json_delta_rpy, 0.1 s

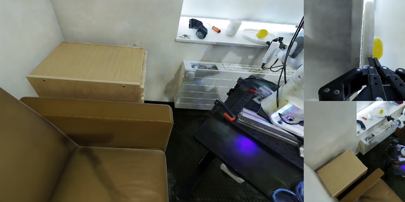R 237 -681 24, 70 -71 -10, 8 -5 100, 0. Camera 110 639 449, 45 -51 -73, -70 -72 7

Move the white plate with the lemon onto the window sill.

{"arm": {"position": {"x": -0.1, "y": -0.3, "z": 0.0}}}
